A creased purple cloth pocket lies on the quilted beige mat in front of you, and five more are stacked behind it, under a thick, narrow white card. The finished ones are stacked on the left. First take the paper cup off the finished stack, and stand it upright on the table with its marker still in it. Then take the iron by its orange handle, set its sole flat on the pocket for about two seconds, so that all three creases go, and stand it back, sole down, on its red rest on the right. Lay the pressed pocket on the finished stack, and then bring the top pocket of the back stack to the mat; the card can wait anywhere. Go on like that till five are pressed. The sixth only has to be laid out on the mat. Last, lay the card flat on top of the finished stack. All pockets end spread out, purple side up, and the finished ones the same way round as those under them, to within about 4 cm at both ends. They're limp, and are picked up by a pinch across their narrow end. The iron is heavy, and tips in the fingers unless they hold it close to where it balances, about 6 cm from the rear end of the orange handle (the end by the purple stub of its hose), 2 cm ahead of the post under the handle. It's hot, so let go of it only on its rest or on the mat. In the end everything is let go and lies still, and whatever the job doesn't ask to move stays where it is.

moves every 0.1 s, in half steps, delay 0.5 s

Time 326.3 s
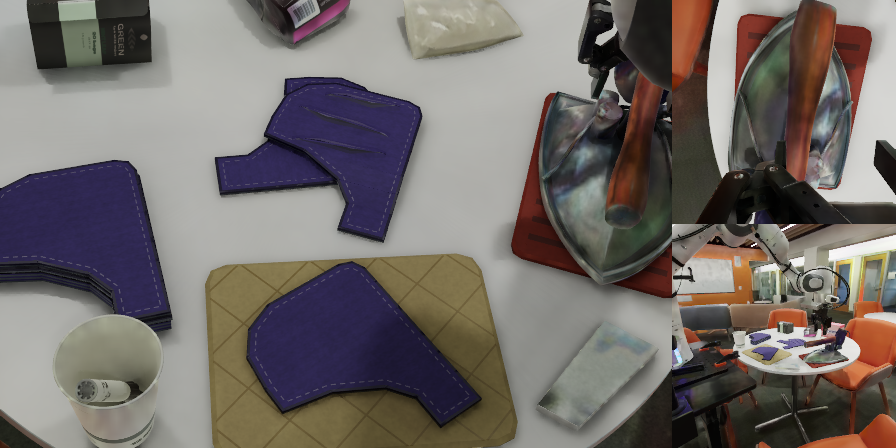C553 R585681426499600501401499514071e558558324

R443488383500472496500
R443494383500470496500
R445498388502472496500
R447506390502472496506
R448512391502470496506
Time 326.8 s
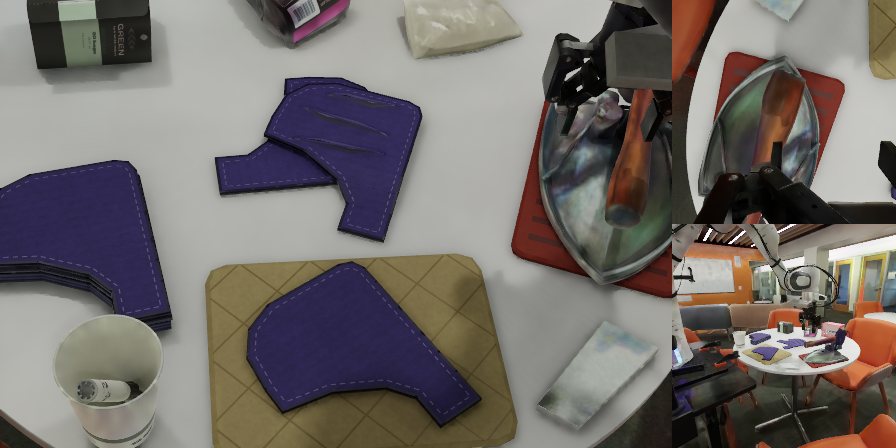C553 R575679412498600500400498499075e554547317

R452514397501472498500
R455522401501472498500
R456528403502470496500
R460530409502472496500
R458534410502472496500
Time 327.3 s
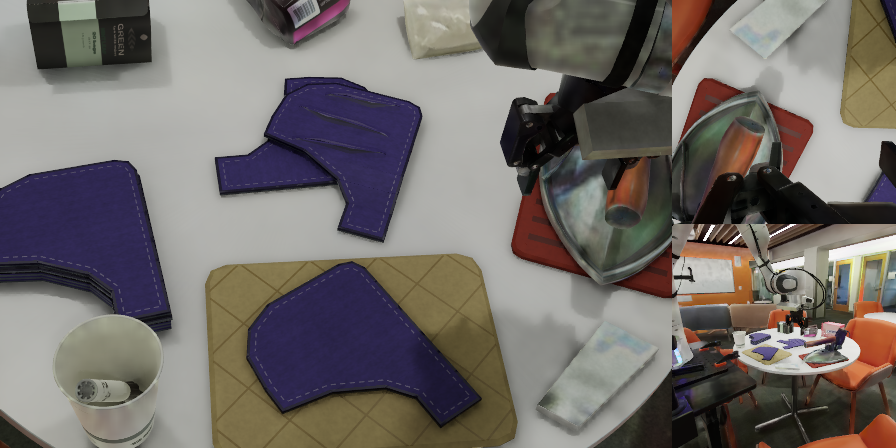C553 R566683399499600500401499484079e552541312

R457538412501470498500
R460540420501472498500
R460546420501470498505
R462552421502470496505
R462550425502472496500
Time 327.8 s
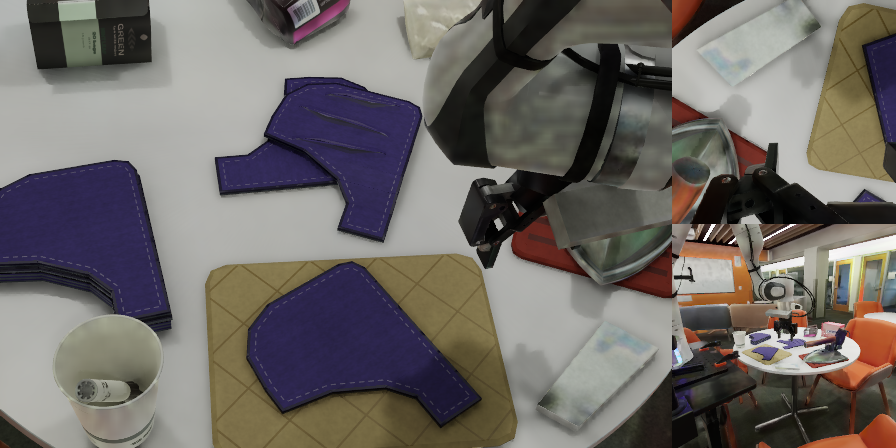C553 R556692385499600500405499467081e550540311

R464552431502472496500
R469548439501474498500
R475542446501476498500
R485526459501482498500
R490522467501488498500
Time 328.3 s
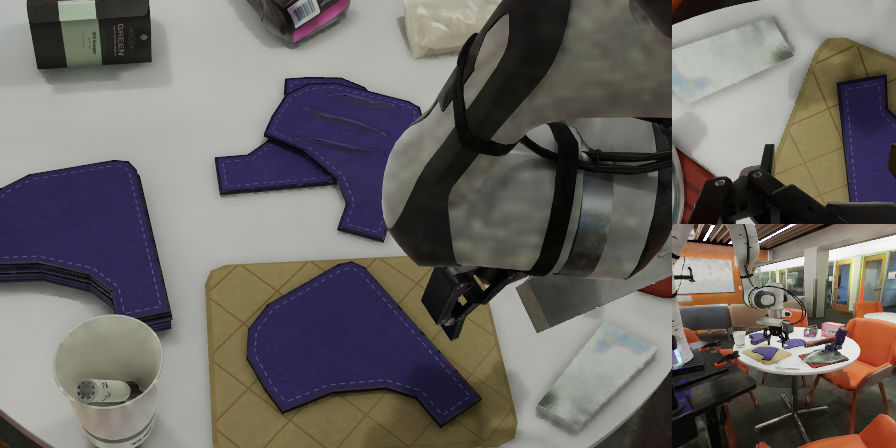C553 R550701375499600500411499454086e549542313

R492518473501492498500
R493516475501494498500
R494514478501494498500
R497508481501494498500
R500508485501494498500
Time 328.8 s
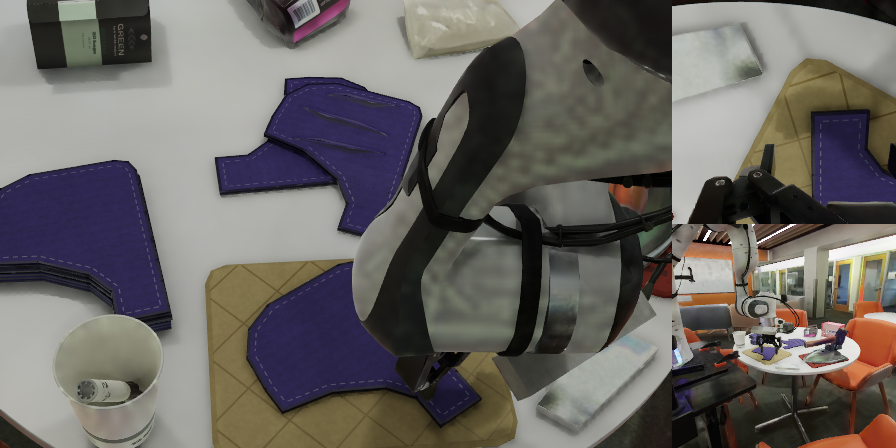C553 R545712368499600499418499443086e547547318

R501508487
R500506489
R500506489
R500506489
R500502489
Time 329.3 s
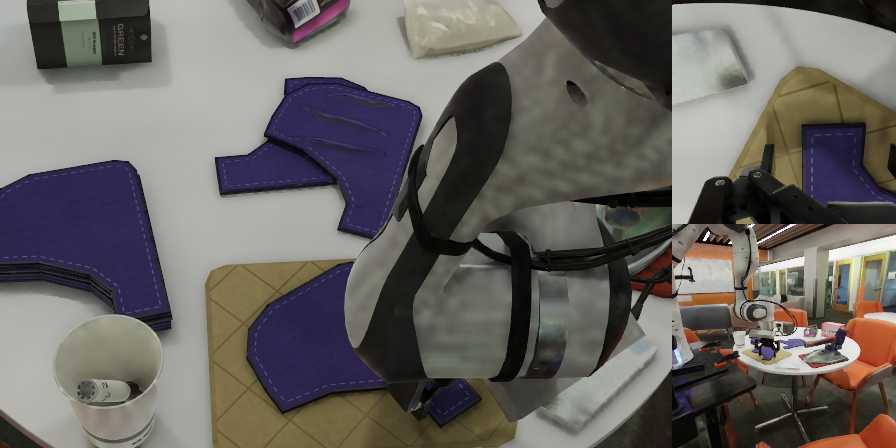C553 R544716366499600499418499443086e547550320

R500498489
R500494489
R500490489
R502490490
R503490488
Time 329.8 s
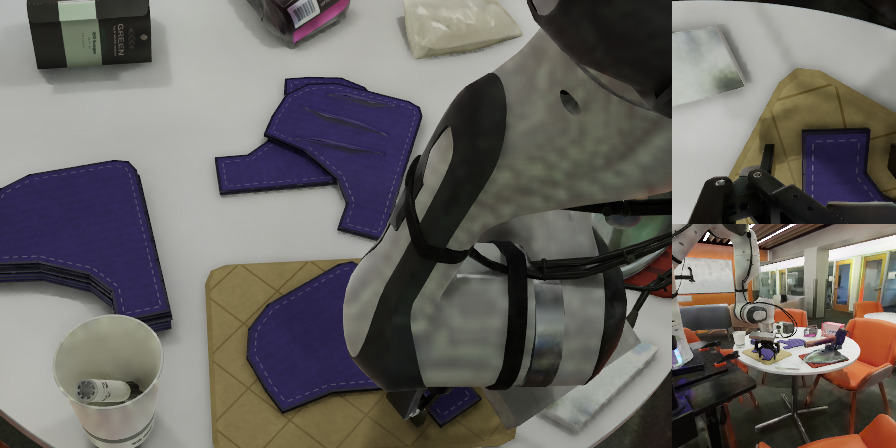C553 R544718365499600499418499443086e547552322

R503490488
R502490490
R502488494
R501488498
R500490500
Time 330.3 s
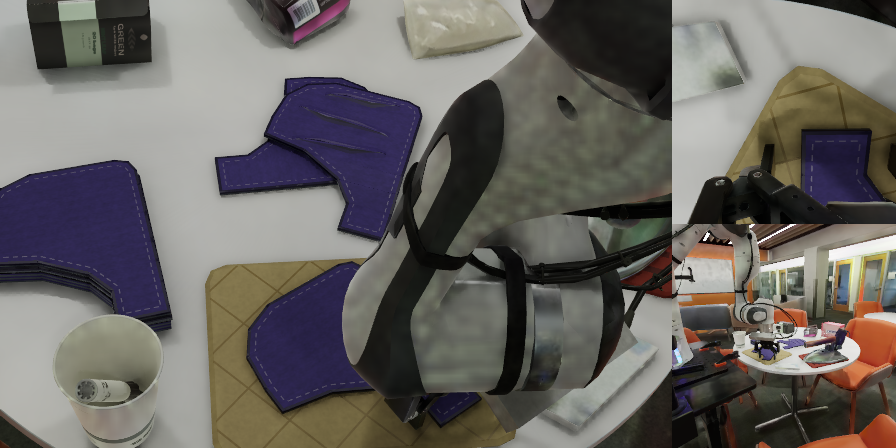C553 R543719365500600500420500440086e546553322

R500496500
hold
hold
hold
hold
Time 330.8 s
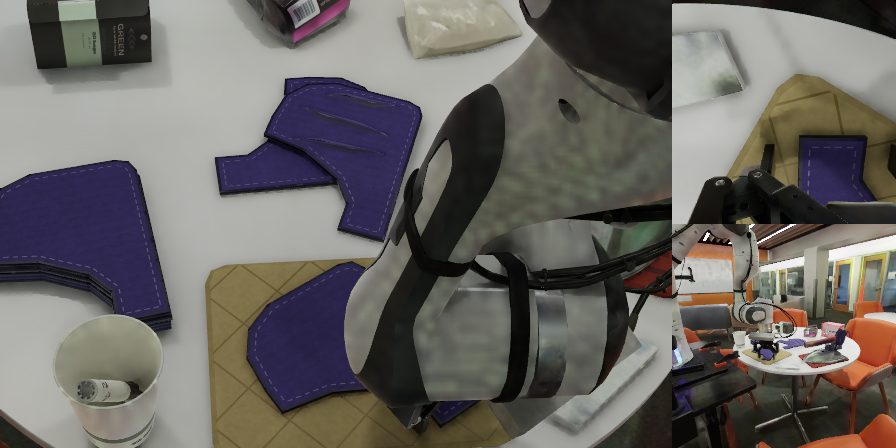C553 R544718364500600500420500440086e546552321

hold
hold
hold
hold
hold
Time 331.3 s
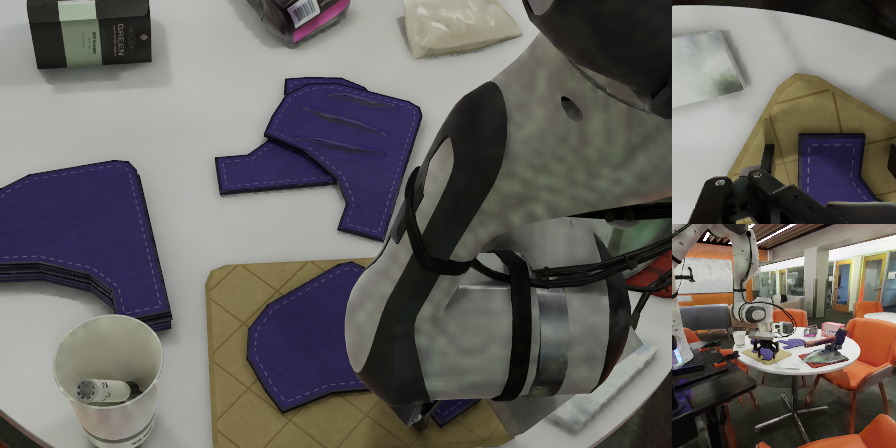C553 R544717364500600500419500441086e546551321

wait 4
R499502502500500500460
R498502504500500500460
R498502504502500501460
R499502502502500501460
R499502502500500500460
R499502502500500500460
R497504501500500500460
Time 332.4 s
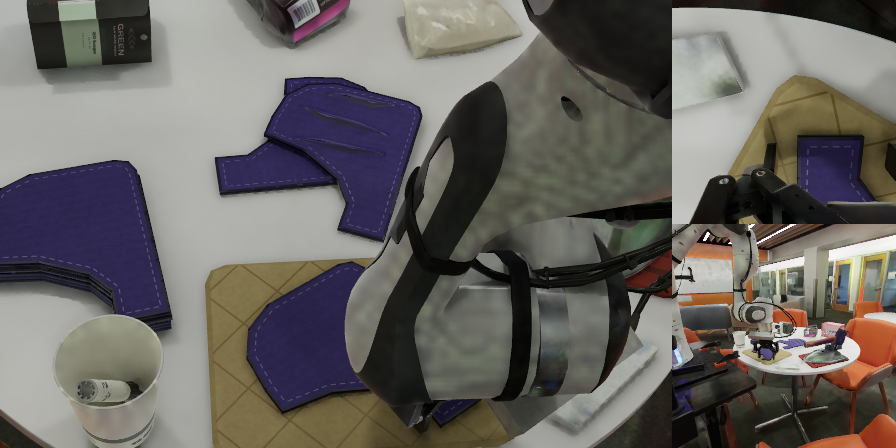C553 R544717364500600499419500441073e546551321

R498504499500500500460
R498504499500500500460
R497502501
R497502501
R497502501
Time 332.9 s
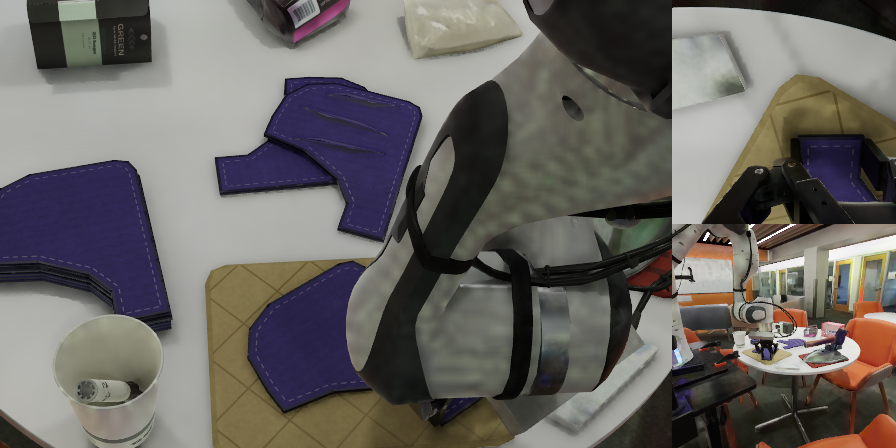C553 R544717364500600500419500441049e546551321

R497502501
R498496499
R498488499
R497464501
R497442503
R489406511
R484372517
R479348524
R475334524
R470334524502504501490
R468340525502506501490
R461352531501510503490
